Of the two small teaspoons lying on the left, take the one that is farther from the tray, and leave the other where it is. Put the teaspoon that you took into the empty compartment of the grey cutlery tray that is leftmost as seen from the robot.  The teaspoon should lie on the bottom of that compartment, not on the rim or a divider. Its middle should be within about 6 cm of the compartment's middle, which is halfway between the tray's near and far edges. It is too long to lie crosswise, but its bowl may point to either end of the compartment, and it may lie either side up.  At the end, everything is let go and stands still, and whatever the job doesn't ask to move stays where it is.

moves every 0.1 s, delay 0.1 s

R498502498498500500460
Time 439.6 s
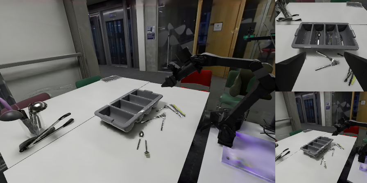C524 R536566430435563542555501583087

R496504495496500500460
R486514485488501499473
R477523475481501498494
R468535465474504495508
R463543460470507492500
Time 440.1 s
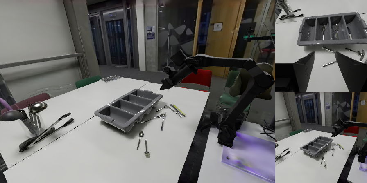C524 R529573423438572531557514581043

R462549458470511489500
R463550460472513487500
R466553462475517484500
R468556464477519483500
R472560469481522481500
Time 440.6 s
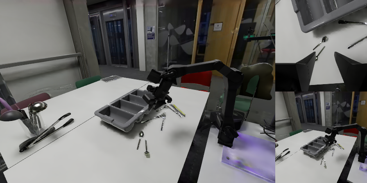C524 R512599402462592505579530553042

R474561472484523480500
R479558477488524481500
R484554482490523482500
R490542488494518486500
R493532492496514489500
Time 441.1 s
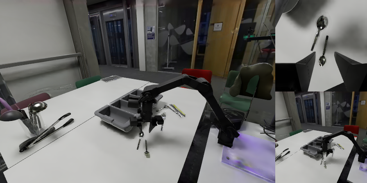C524 R503628390493600493599508512042

R496517496498508494500
R498508498499504498500
R499502499
hold
hold
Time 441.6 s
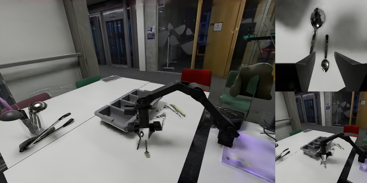C524 R501635389500600492600500502042

hold
R501504499499500500494
R502508498497500500494
R504517498493501500491
R504522497490501500500
R504522497491501500489
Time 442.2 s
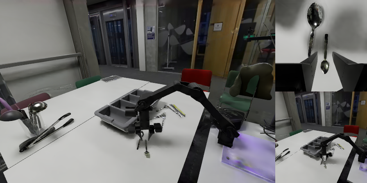C524 R502639388500599485600500500029

R502518498494501500500
R501511499
R500505500499500500505
hold
hold
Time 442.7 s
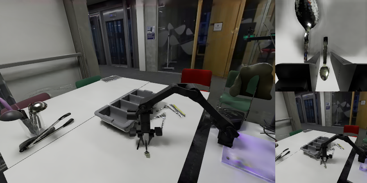C524 R503645387499598478600500499021

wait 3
R501500500
R501500500500500500479
R500500500500500500479
R500500500500500500492
R500500500500500500495
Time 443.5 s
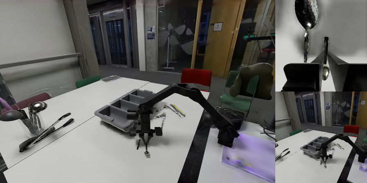C524 R503645387499597478600501499006

R500500500500500500495
R500500500500500500495
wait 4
R500496500
R500493500
R499477501501498501495
R497462502501497503495
R493447506507487512495
R492441509511479519495
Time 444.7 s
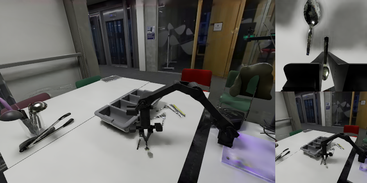C524 R503635388498598479600503503006

R487440514516475522495
R484442518518476521495
R478446525521478520495
R474448530523479519495
R468455536526481517495
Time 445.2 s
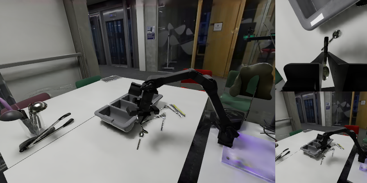C524 R494608396468595499583528547006

R464462540527483516495
R459473544529485513495
R457482546530486511495
R457492544530489508495
R457498542528491507495
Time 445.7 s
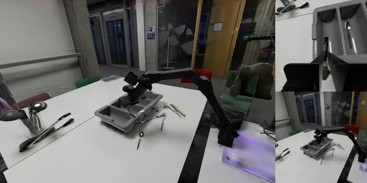C524 R474596417444578527558514580006

R465503534519495504495
R472504527510498502495
R484502515503500501495
R492499507
R497498502
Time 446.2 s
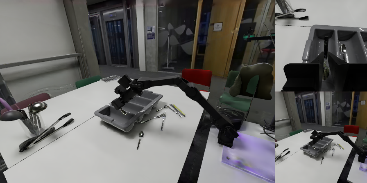C524 R460599430438568539552498585006

R498497500
R499497499
R500497500
R500498500
R499497500
hold
R500498500
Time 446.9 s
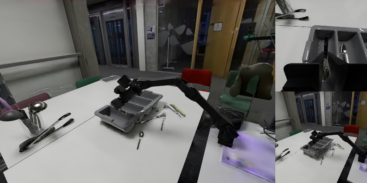C524 R459598431438568540552498585006

hold
hold
hold
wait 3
R499504500
R499507500500500499495
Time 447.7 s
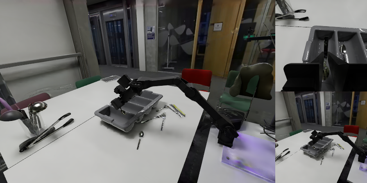C524 R459599431438567540552498585006

R498521500498500497495
R497532501497500496495
R496541501497500495495
R496543502497501495495
R496541502497500496495
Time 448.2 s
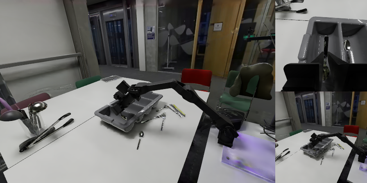C524 R458611431442572537552498585006

R497540503497500496495
R497531502498500496495
R498525502499501497495
R499514501
R500508500
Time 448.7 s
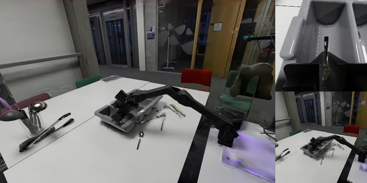C524 R457627432446577535552498585006

R500503500
hold
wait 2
R500501500499500499514
R500501500499500499512
R500500500500500500511
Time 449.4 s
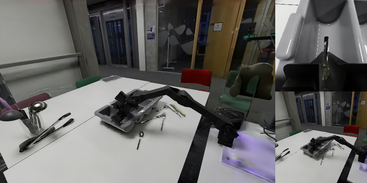C524 R457628432447577535553498585014

hold
hold
hold
hold
hold
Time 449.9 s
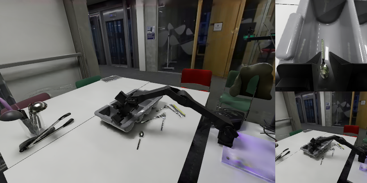C524 R457628432447577535553498585017

R501495499
R503491498
R509474493501500501526
R514461489501500502526
R519454485501500502514
R522453484501500502500
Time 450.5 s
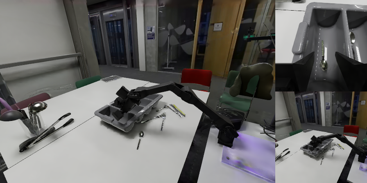C524 R461617429445576536553498585045

R521462485
R519469485501500501500
R512482490
R507491495
R503497499
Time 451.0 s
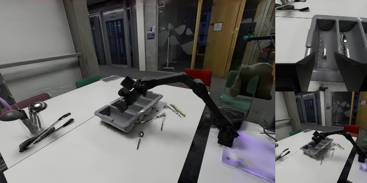C524 R469600422443574537552498585043

hold
hold
hold
hold
hold
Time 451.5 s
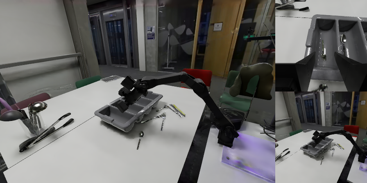C524 R469600422444574537552498585043

hold
hold
hold
hold
hold
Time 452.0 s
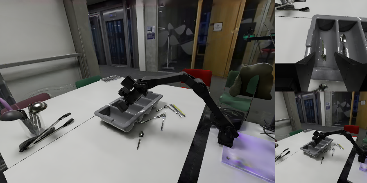C524 R469600422444574537552498585043

hold
hold
hold
hold
hold
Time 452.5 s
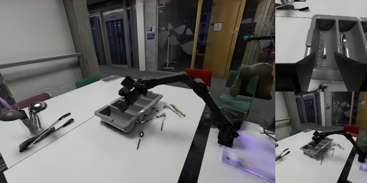C524 R469600422444574537552498585043

done
